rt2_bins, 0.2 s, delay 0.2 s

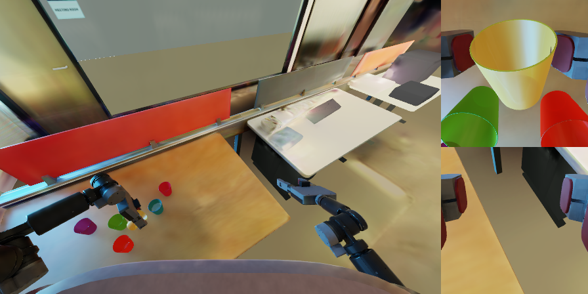R 529 -399 206, 72 1 -69, 1 -100 -1, 105. L 380 458 66, 2 3 -100, -80 -60 -4, 61. Base. Camera 78 2 972, 69 0 -73, 0 -100 0

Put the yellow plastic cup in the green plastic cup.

0 128 129 128 128 128 128 2 130 127 138 106 104 143 230 128 128 128
